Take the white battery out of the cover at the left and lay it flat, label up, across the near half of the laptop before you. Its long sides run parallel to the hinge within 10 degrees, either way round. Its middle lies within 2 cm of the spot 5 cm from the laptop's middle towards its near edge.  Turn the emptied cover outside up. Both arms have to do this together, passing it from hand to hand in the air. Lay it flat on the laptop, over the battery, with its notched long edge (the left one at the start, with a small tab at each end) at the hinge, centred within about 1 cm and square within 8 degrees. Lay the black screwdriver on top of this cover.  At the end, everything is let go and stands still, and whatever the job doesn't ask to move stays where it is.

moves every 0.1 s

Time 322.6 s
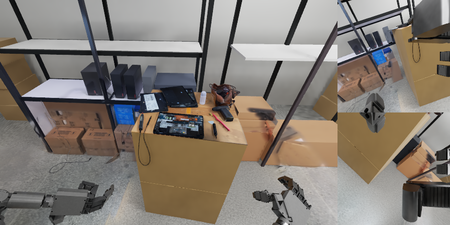C535 R613672341481571568402492482124e606633237 L409674349471548583595506530129e391629260 E500536

R497498503500500502500e500500502
R490495511500500508500e499500506 L497498503
R478487523500499515500e497500513 L497499503
R464476533500496522500e496499519 L498499502
R450463540502492527500e495499523 L498499502
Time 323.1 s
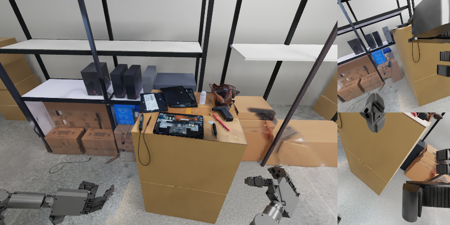C535 R601662353461562568408467478124e605633244 L410674349471548583595506530129e391629260 E500536

R435448541504488529500e493497526 L499499502
R424431536505483530500e493496528
R420417526507478530500e494495527
R423406513510476527500e495494525
R432405500512476523500e495494523
